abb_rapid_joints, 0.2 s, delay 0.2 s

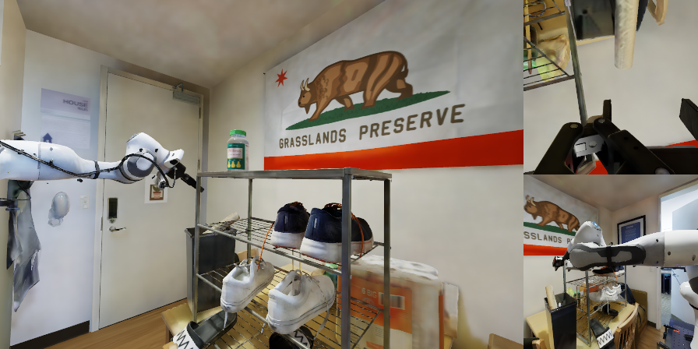R joints 95 55 -87 -86 44 144 25, 688 437 554, 81 4 -59, 9 98 19, 69. Camera 257 -506 601, 66 75 3, 75 -66 2
MoveAbsJ [95.2,55.1,-86.7,-85.9,44.2,143.8,25.4], vmax, fine, tool0;
g_MoveTo 69.5;

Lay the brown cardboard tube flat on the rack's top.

MoveAbsJ [79.0,63.0,-75.4,-73.7,47.9,149.0,27.9], vmax, fine, tool0;
g_MoveTo 69.8;
